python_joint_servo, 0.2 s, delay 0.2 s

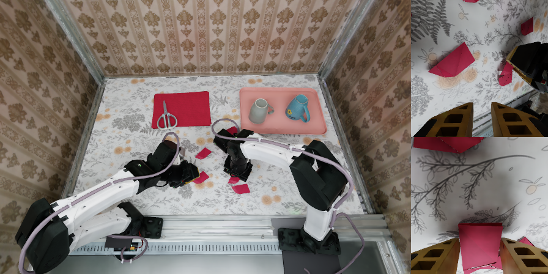R joints 46 111 73 -55 -1 73, 216 -57 21, -6 -4 -100, -42 -91 6, 36. L joints -40 59 29 -24 20 -64, 175 100 89, 22 -61 -76, 28 -70 65, 14. Camera -93 20 851, 49 6 -87, 8 -100 -2
right.servo_j([0.808, 1.934, 1.271, -0.965, -0.022, 1.274])
right.gripper.move(0.036)
left.servo_j([-0.693, 1.032, 0.510, -0.412, 0.357, -1.119])
left.gripper.move(0.014)

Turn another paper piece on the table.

right.servo_j([0.805, 1.928, 1.243, -0.890, -0.004, 1.476])
right.gripper.move(0.035)
left.gripper.move(0.015)
